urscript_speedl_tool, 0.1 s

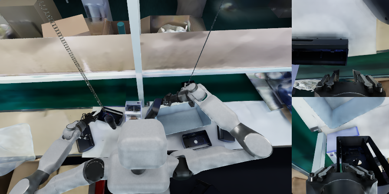R 66 900 505, -69 70 20, -30 -3 -95, 15. L -416 1095 530, 26 57 78, -95 1 31, 34. Camera 1183, -2 85 52, 100 2 0

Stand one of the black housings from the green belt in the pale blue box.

speedl(in_tool([0.168, 0.011, -0.094, -0.44, 0.49, -0.59]), a=5) # right
rq_move(255) # right
speedl(in_tool([-0.005, -0.007, 0.000, 0.00, 0.00, 0.00]), a=5) # left
rq_move(158) # left
